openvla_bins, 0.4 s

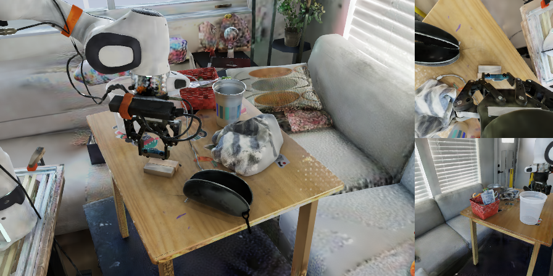R -133 39 973, -2 89 46, -97 -13 21, 65. Camera 647, 0 -81 -58

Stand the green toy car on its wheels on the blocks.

132 129 127 182 138 119 116
